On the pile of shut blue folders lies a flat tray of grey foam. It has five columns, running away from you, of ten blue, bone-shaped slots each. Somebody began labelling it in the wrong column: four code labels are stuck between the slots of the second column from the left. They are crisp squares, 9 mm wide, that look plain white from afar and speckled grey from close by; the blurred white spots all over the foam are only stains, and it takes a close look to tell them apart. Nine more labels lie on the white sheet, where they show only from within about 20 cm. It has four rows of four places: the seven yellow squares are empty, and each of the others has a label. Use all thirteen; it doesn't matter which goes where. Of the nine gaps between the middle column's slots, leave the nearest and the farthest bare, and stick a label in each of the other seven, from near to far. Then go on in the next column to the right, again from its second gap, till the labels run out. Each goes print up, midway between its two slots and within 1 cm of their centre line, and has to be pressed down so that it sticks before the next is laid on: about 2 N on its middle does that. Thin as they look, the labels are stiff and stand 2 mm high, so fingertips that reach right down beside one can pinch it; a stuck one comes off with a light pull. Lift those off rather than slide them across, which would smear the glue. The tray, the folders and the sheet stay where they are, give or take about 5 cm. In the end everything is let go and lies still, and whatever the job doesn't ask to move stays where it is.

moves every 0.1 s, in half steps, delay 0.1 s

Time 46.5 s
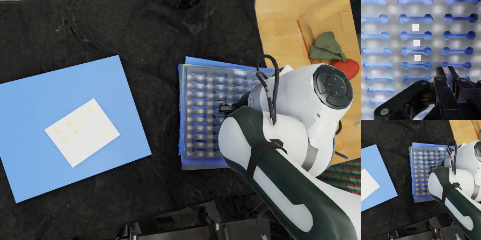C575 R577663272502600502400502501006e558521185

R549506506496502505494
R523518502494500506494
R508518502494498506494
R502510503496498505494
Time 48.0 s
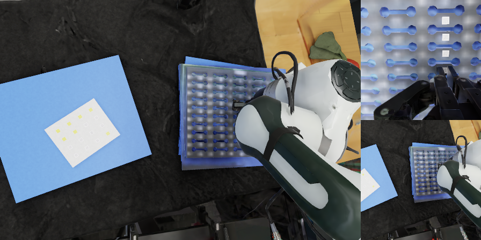C575 R585666274501600501400501502006e561524188

R501496494
R501498494
R501498494
hold
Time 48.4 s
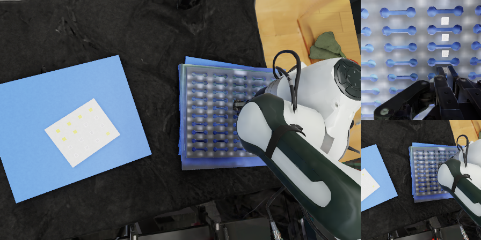C575 R585665274500600500400500502006e562524188

hold
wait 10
R499498498501500502514
R499498498500500500505
R499500498500500500510
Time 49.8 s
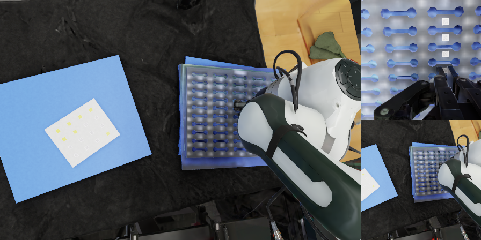C575 R585665274500600500400500502010e562524188

hold
hold
hold
hold
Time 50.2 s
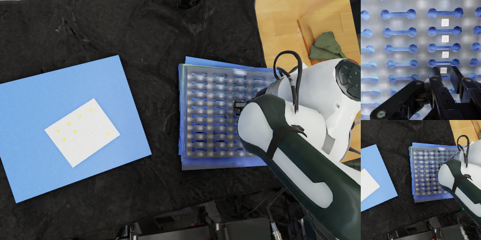C575 R585665273500600500400500502016e562524188

hold
R500500500500500500483
R500500500500500500484
R500500500500500500487
hold
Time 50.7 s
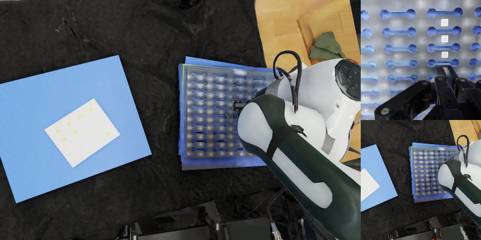C575 R584665273500600500400500502002e562524188

R501506502
R501512502
R501516502
R502520503
R503526505
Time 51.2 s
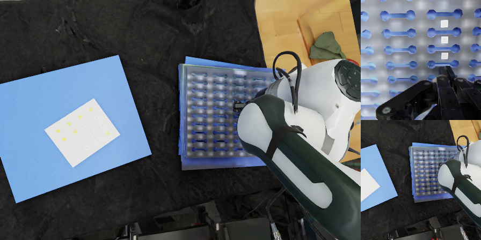C575 R584665273500600499400500502000e562524188

R503528508
R503534508
R503538508
R503542508
R503548508
R500500500
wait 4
R497486499
R496470501
R463454498500494500500
R429446494498488501500
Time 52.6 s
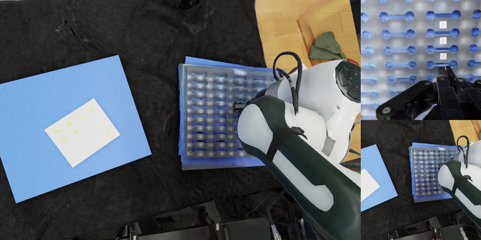C575 R584664273500600500400500502000e561523187

R380448488497480499521
R349454485499474498521
R327464480498472497518
R321474479498470497510
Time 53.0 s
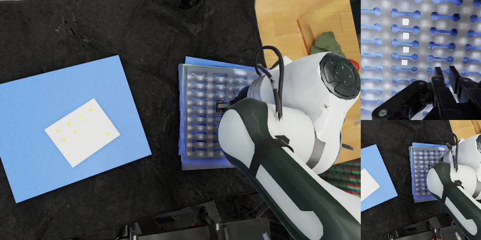C575 R566657273498600500400498491015e556519182

R325482478498470494500
R329486480498470494500
R333492483498472494500
R333496486499472496500
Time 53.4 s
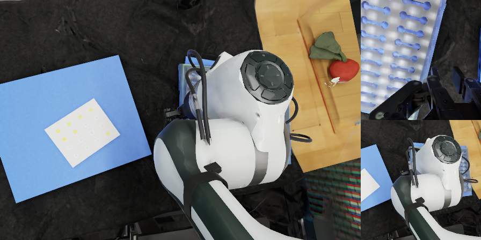C575 R536654270498600500404498473021e548516179

R335500489499472496500
R334504492499472496500
R341512499499474496500
R347518507499476496500
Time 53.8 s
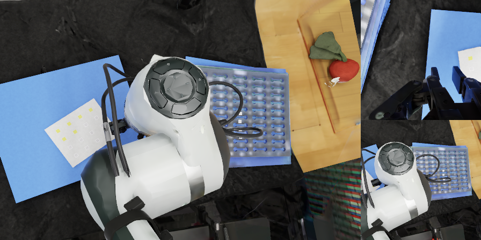C575 R509653265498600500409498458021e542516179

R363526513499478496500
R372534517499480496500
R391538519498484497500
R403542520498488497500
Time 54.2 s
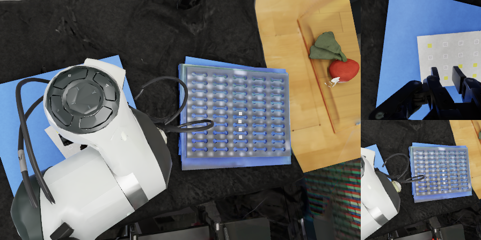C575 R488655263498600501416499446021e536519182

R425548525498492497500
R441554527499494496500
R461554528
R475552531
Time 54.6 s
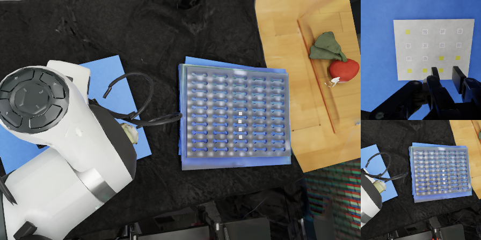C575 R477659263498600500419498441021e532523187

R483544533
R489536534
R493522526
R498508516
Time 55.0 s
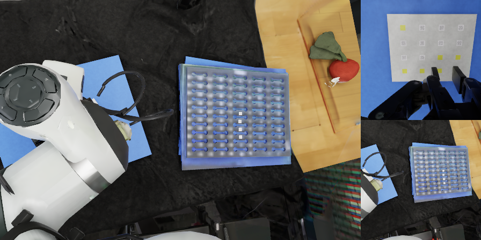C575 R475664264499600498420498440021e531526190

R500506514
R500506514
R500506514
R500506514
R500506514
R497506514
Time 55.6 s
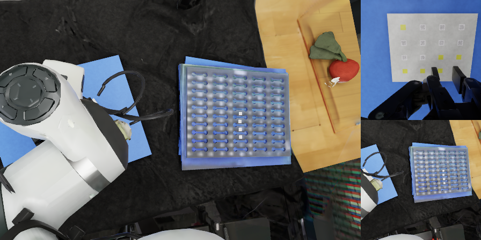C575 R475664264499600498420498440021e531526191

R496504512
R494504509
R496506508
R496508505
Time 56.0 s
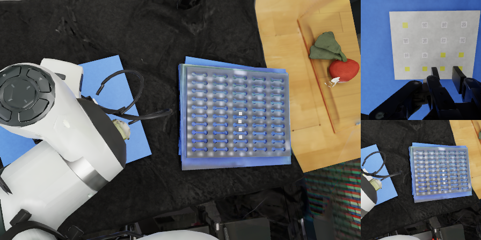C575 R475664265500600500419500441021e530526191

R498508504
R498506501
hold
hold
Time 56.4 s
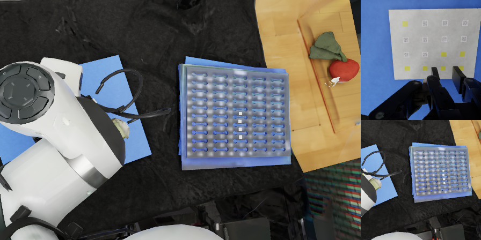C575 R475665266500600500419500441021e530527191

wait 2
R514504500
R530508502
R542518501500502500500
R550524500
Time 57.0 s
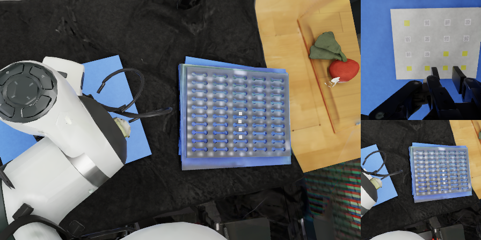C575 R476665266500600500419500442021e530527192

R543526496
R533524492
R519516490
R512512490
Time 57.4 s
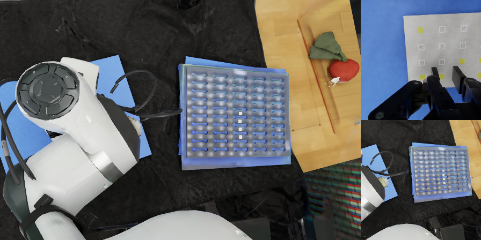C575 R482669267501600500417501444021e531528193

R508506490
R509502492
R509502492
R509500492
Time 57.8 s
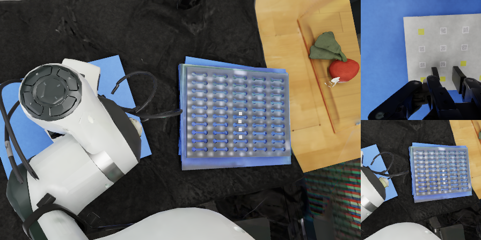C575 R482670267501600500418501443021e531529193

R507500493
R506498494
R504496495
R499494496
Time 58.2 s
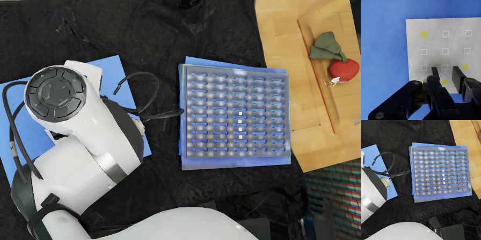C575 R483671267500600500418500442021e532529194

R498494497
R498492497
R498494497
R501494497
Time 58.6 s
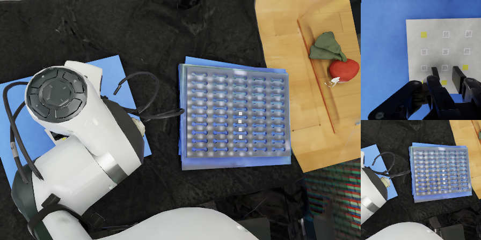C575 R483670267500600500419500442021e532529193

R501498497
hold
hold
hold
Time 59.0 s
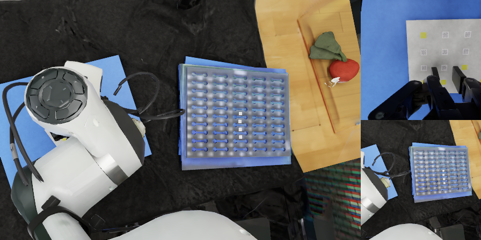C575 R483670266500600500419500442021e532528193

hold
R498506501
R497512502
R496514505
R496520505
R496526505
R496528505
R496532508
R496534508
R495534511
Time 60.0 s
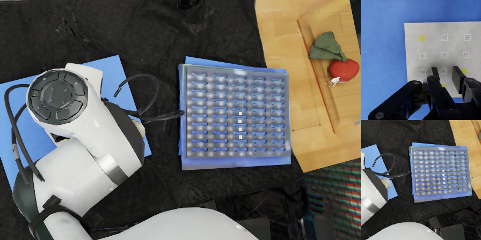C575 R483672265500600499419500442021e532529194

R496534512
R500500500500500500500
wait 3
R500502500500500500493
R500504500500500500493
R500504500500500500481
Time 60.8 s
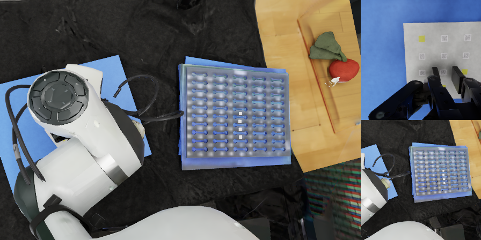C575 R483672265500600499419500442017e532529194

R500504500500500500486
R500504500500500500489
R500504500500500500494
R500504500500500500494
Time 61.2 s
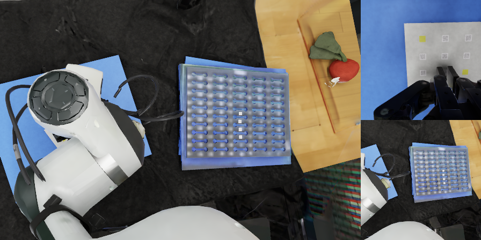C575 R483672265500600499419500442006e532529194

R500504500500500500494
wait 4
R500488500
R500470500
R523444502500504500494
R547418505500508500494
R596408508499518498494
R639408507496524498494
R666422506496528498494
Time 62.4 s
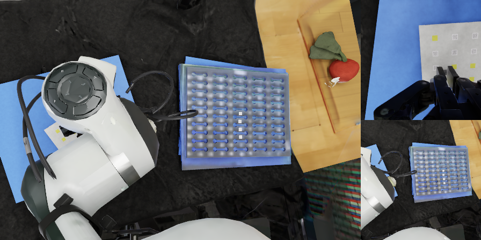C575 R490664268499600501416500446006e536525190

R680436504496530498494
R684452504497532499494
R680462504496532501494
R675470505496532501494
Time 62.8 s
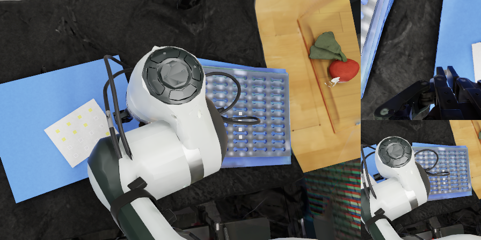C575 R518657272500600501408501461006e544519184

R673474508496532501494
R669480509496532501494
R667486510496532501494
R655490513497530502494
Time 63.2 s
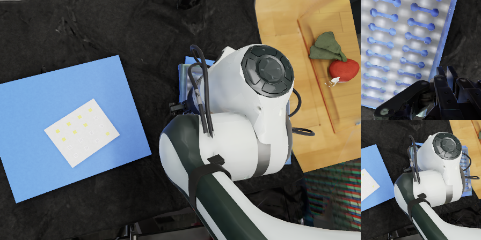C575 R547656274501600501402501478006e551518182

R645494520497528502494
R626502525497524502494
R614512528495522503494
R595524528496518505494
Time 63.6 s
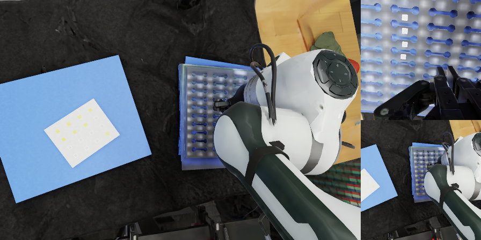C575 R571655274502600502400502493006e557518182

R581530528496516505494
R557536525496512505494
R538540525496508505494
R516536525498504504494
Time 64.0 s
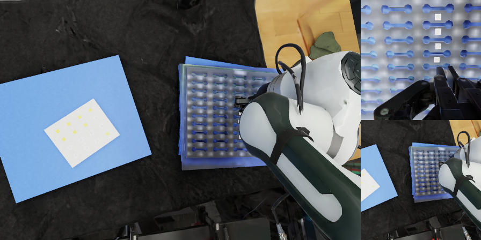C575 R584660275501600501400501501006e561522185

R506530524
R502520525
R501512523
R501504523
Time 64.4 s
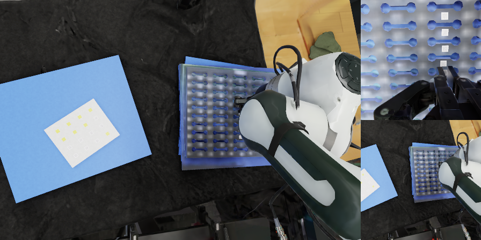C575 R585665275501600499400501502006e563524189

R501500523
R501500523
R501500523
R502500521
R500500519
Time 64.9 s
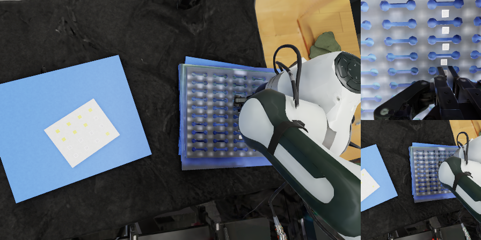C575 R585665276500600500400500503006e563525189

R500502512
R499502506
hold
hold
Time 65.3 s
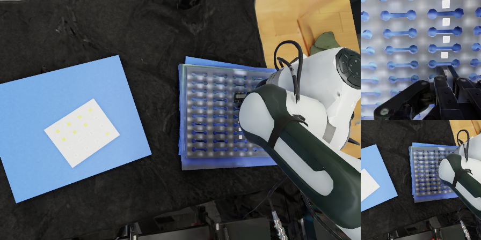C575 R585665279500600501400500503006e563526190

R499498496
R501496494
R499496496
R499496496
R499496496
R499496496
R499496496
R499496496
R501496497
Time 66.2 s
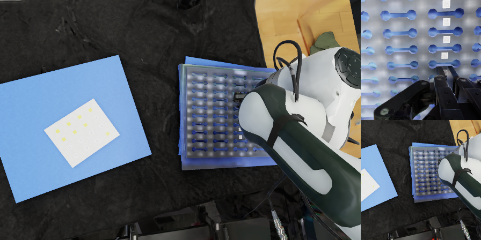C575 R585665279500600500400500503006e563526191

R499496498
R499496498
R499496498
hold
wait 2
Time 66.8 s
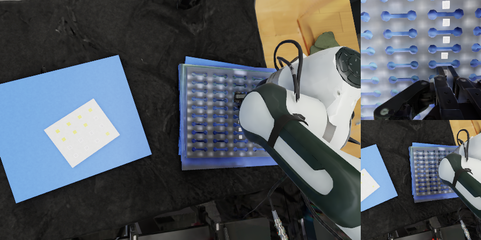C575 R585665279500600500400500503006e563526190

hold
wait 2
R499502498500500500514
R499502498500500500505
R499500498500500500510
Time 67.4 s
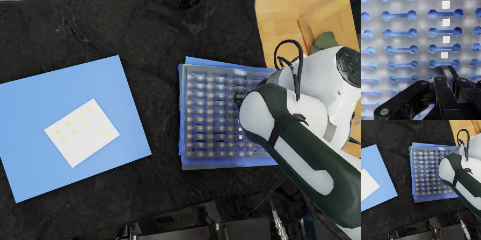C575 R585665279500600500400500503010e563526190

hold
hold
hold
hold
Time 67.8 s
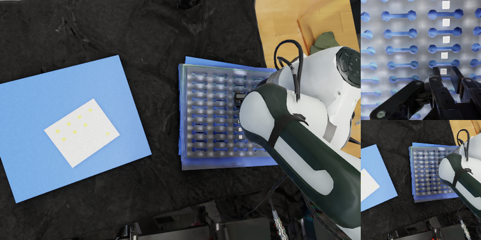C575 R585665278500600500400500503016e563526190

hold
R500500500500500500483
R500500500500500500483
R500500500500500500486
hold
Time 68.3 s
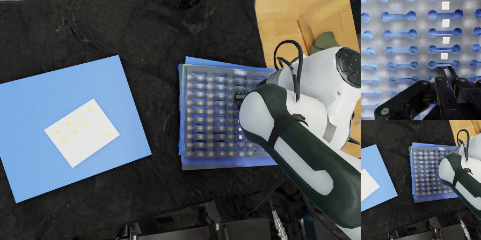C575 R585665278500600500400500503002e563526190

R501504502
R501510504
R501516504
R502520506
R502526506
R503530508
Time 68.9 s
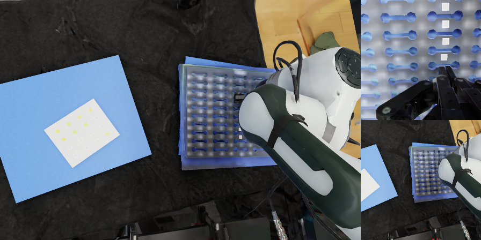C575 R585665278500600499400500503000e563526190

R502534511
R502538511
R502542511
R502548511
R502554511
R500500500
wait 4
R498486501
R496468501
R460452497500492500500
R426440493498486501500
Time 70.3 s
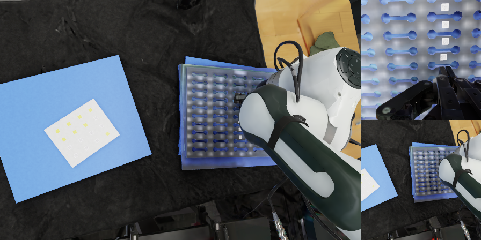C575 R584664278500600500400500502000e562525189

R375442489498476501521
R343448483499470498521
R323464478499466498518
R320476474499466498509
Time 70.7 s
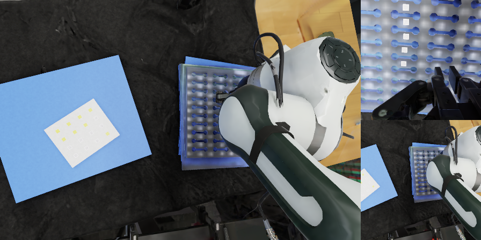C575 R566656278498600500401498490015e557520185

R323486475498466497500
R330494478499466496500
R333502483500466493500
R335508486501468494500
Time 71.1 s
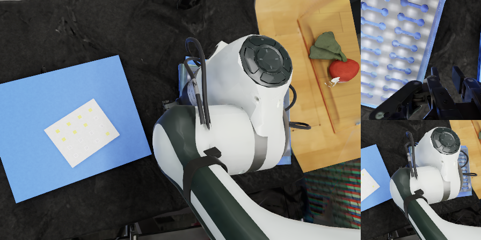C575 R535654274497600499404497471021e549518182

R343516491501470494500
R349526496501470494500
R366538504502474496500
R377546514502476496500
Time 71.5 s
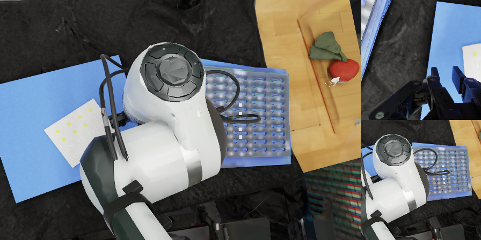C575 R509655269499600499411498454021e542518182

R397554522503482498500
R410560530503486498500
R432568535504490499500
R449572538504494499500
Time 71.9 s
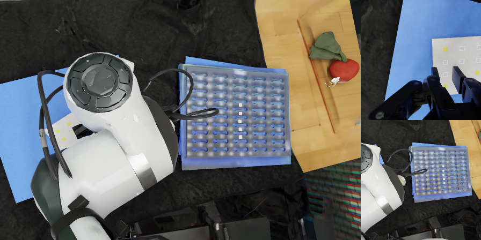C575 R494660266500600498417499444021e537522187

R467566541
R481558544
R488546544
R491536544507502500500
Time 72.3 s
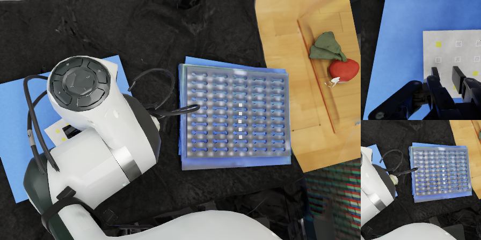C575 R489668267500600497419498442021e535527192

R493520533507502500500
R497508524507502500500
R497504521506502498500
R499504520506502498500
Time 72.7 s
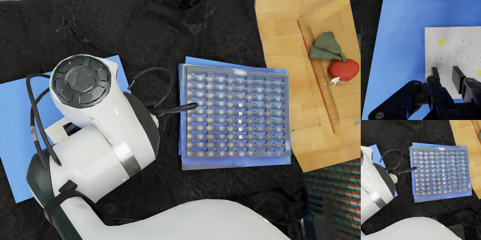C575 R489670268500600497419498442021e535528194

R499504520506502498500
R499504520506502498500
R499504520506502498500
R499504520506502498500
R498504518
R498506516
R498506511
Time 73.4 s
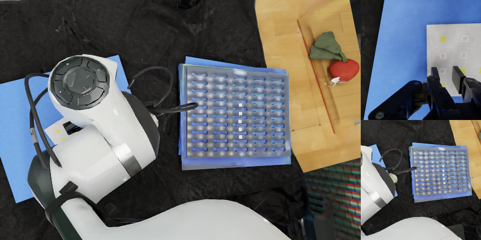C575 R489670269500600499418500442021e535528194

R498508508
R496508505
R497506502
hold
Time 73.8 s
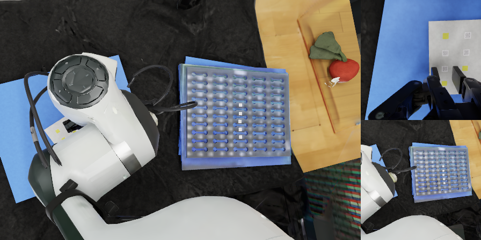C575 R489670270500600500418500443021e535529194

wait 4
R502504499
R501510497
R499512498
R499516498
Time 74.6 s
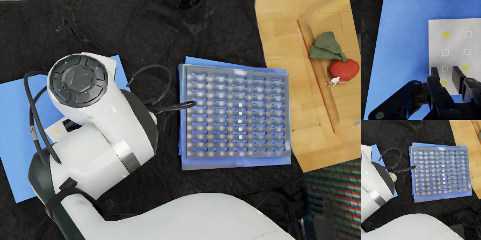C575 R489671271500600500418500443021e534530195

R499520498
R499518498
R500522500
R500528500
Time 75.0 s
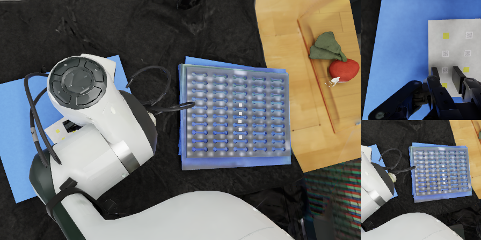C575 R489672270501600500418500442021e534530196

R499532498
R500500500
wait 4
R502502499500500500493
R502504499500500500493
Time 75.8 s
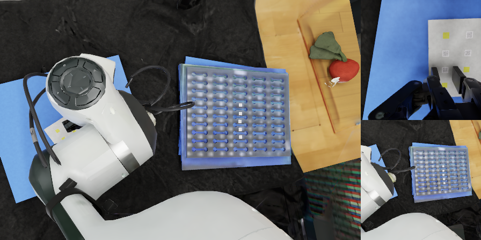C575 R489672271501600500418501442020e534530196

R501504497500500500481
R501504497500500500486
R501504497500500500489
R501504497500500500494
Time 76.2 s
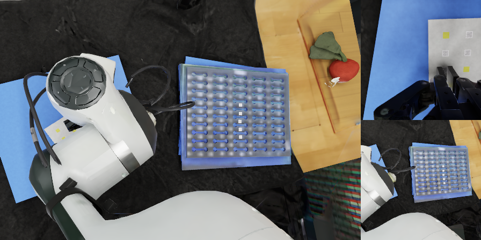C575 R489672271501600500418501443006e534530195

R501504497500500500494
R501504497500500500494
R501504497
R501504497
R501504497
R501504497
R501486497
R501468497
R527440501500504500494
R554410505500510500494
R606398509498520501494
R650394507496528501494
